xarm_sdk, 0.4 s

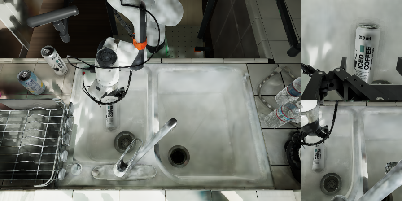R 336 -202 -68, 3 -17 -99, -17 97 -17, 80. Camera 736 23 839, -41 -2 -91, -5 100 0
arm.set_servo_cartesian([336.0, -201.7, -68.0, -170.3, -0.2, -169.9])
arm.set_gripper_position(778)

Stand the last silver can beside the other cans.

arm.set_servo_cartesian([342.0, -197.3, -86.7, -171.4, 1.5, -171.8])
